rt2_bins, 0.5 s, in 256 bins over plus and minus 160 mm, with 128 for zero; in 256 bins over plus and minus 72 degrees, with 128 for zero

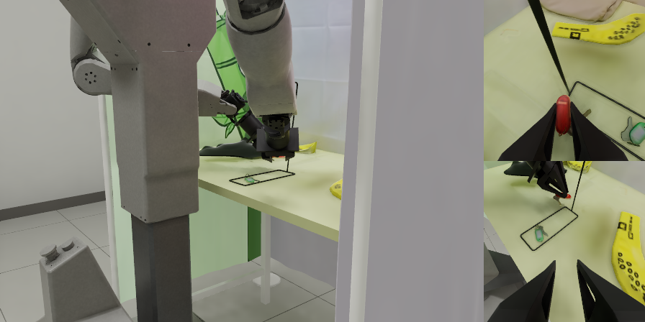R 243 -208 93, 52 53 -67, 74 -67 4, 35. L 397 -29 57, 40 -59 -70, -83 -55 0, 22. Camera -518 -1061 338, 59 78 -22, 80 -60 -1

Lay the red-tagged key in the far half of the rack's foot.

0 128 128 128 128 128 128 154 104 95 114 128 129 126 221
